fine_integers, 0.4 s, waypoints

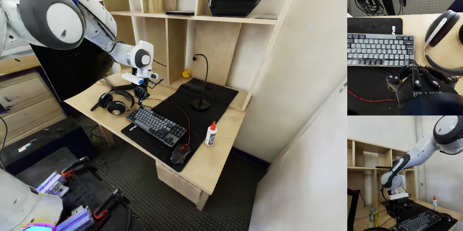R 604 165 61, -33 2 -94, 4 100 0, 0. Camera 161 -418 555, 62 45 -65, 58 -81 -1
60420,16473,6119,-624,-27995,-116,0

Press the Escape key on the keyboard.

60353,16307,6192,-651,-27892,-167,37
